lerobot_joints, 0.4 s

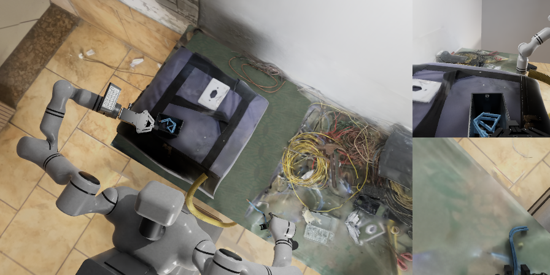R joints 6 86 -129 -67 -123 -51 -33, 181 -392 11, 0 0 -100, -68 73 0, 17. L joints -9 -71 81 80 55 93 -101, 287 189 416, 15 -88 -45, -99 -17 1, 1. Camera 124 -112 1520, 19 11 -98, 46 -89 -1
{"right_j1.pos": 5.8, "right_j2.pos": 85.7, "right_j3.pos": -129.1, "right_j4.pos": -66.5, "right_j5.pos": -122.9, "right_j6.pos": -50.6, "right_j7.pos": -32.9, "right_grip.pos": 28, "left_j1.pos": -9.2, "left_j2.pos": -71.2, "left_j3.pos": 80.8, "left_j4.pos": 80.2, "left_j5.pos": 55.3, "left_j6.pos": 92.9, "left_j7.pos": -100.7, "left_grip.pos": 2}

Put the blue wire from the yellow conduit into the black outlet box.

{"right_j1.pos": 5.7, "right_j2.pos": 85.3, "right_j3.pos": -129.1, "right_j4.pos": -67.1, "right_j5.pos": -122.8, "right_j6.pos": -50.8, "right_j7.pos": -32.7, "right_grip.pos": 29, "left_j1.pos": -9.2, "left_j2.pos": -71.2, "left_j3.pos": 80.8, "left_j4.pos": 80.2, "left_j5.pos": 55.3, "left_j6.pos": 92.9, "left_j7.pos": -100.7, "left_grip.pos": 0}
